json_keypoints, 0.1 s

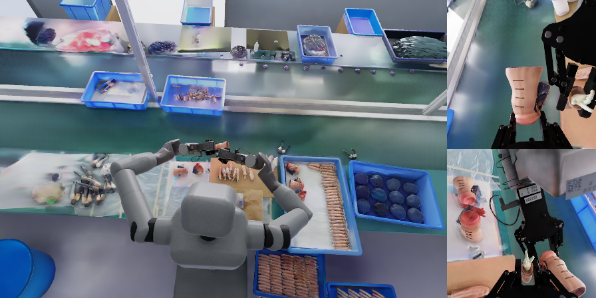R 493 -8 91, 41 73 -55, 90 -21 39, 15. L 557 12 57, 39 -73 -57, -89 -13 -44, 33. Camera -167 -36 1328, 49 0 -87, 5 -100 2
{"right": {"points": [443.8, -95.1, 157.1, 477.2, -4.0, 84.4, 508.4, -11.3, 97.8]}, "left": {"points": [511.2, 99.4, 124.7, 534.0, 8.6, 45.1, 580.9, 15.5, 68.1]}}

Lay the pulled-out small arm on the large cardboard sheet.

{"right": {"points": [416.2, -114.5, 158.8, 459.4, -26.1, 89.3, 477.2, -31.3, 96.7]}, "left": {"points": [511.5, 99.5, 124.6, 548.6, 10.7, 52.2, 566.4, 13.3, 61.0]}}
